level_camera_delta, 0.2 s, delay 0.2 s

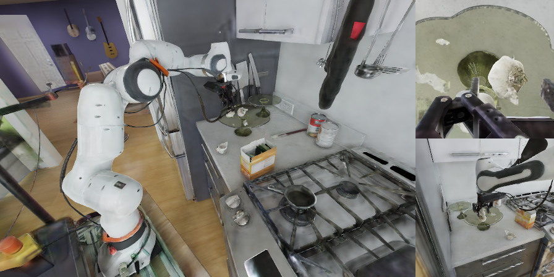R 82 418 907, 11 99 4, -48 1 88, 71. Camera 589, -6 56 83, 99 10 0

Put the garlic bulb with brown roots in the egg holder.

R506534504503495499501
